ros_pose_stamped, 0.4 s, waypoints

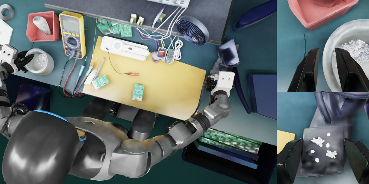R 290 -370 20, 69 8 -72, 13 -99 2, 55. L 194 402 54, 67 -19 -72, -27 -96 1, 22. Camera 195 -161 865, -5 10 -99, 24 -96 -11
right_pose: {position: {x: 0.2897, y: -0.3696, z: 0.0204}, orientation: {x: -0.925, y: -0.063, z: -0.375, w: 0.016}}
right_gripper: {position: 0.0549}
left_pose: {position: {x: 0.1944, y: 0.4022, z: 0.0539}, orientation: {x: 0.919, y: -0.123, z: 0.370, w: 0.057}}
left_gripper: {position: 0.0218}

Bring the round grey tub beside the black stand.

right_pose: {position: {x: 0.2887, y: -0.3714, z: 0.0194}, orientation: {x: -0.925, y: -0.060, z: -0.375, w: 0.014}}
right_gripper: {position: 0.0477}
left_pose: {position: {x: 0.1945, y: 0.4009, z: 0.0542}, orientation: {x: 0.919, y: -0.125, z: 0.370, w: 0.060}}
left_gripper: {position: 0.0019}
